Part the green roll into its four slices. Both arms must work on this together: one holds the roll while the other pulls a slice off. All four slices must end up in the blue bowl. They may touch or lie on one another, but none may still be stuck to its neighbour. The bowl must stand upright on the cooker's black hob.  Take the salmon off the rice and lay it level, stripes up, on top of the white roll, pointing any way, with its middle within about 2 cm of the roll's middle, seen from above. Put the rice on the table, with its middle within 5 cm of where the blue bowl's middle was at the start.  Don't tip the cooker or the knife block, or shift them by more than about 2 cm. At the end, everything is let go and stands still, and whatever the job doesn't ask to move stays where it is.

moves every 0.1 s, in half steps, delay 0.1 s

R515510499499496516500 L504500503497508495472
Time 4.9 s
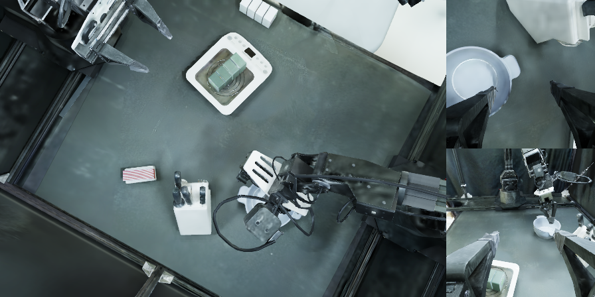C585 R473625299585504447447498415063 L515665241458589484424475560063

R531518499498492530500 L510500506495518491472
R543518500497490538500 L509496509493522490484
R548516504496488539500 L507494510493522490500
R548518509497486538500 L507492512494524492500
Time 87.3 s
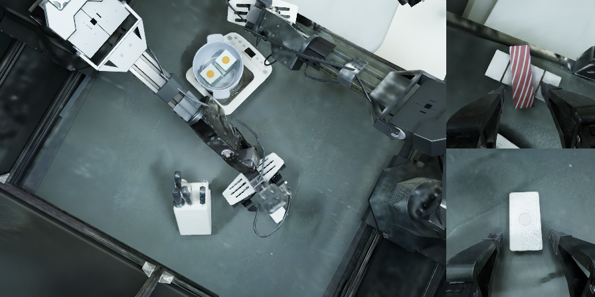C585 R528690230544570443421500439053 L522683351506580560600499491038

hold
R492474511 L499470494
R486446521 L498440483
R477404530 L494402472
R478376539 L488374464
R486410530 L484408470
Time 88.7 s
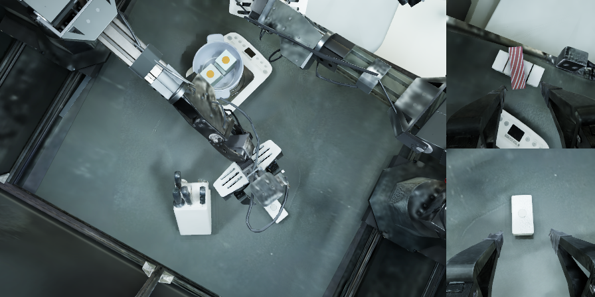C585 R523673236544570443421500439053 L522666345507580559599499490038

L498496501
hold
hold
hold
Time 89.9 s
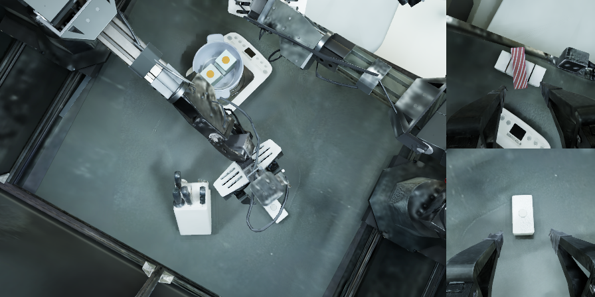C585 R523673236544570443421500439053 L522665345506580559600499490038

hold
hold
hold
hold
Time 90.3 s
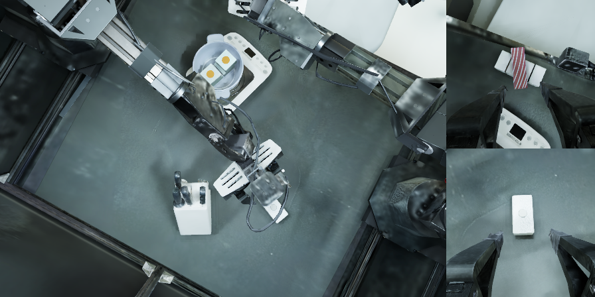C585 R523673236544570443421500439053 L522665345506580559600499490038

done
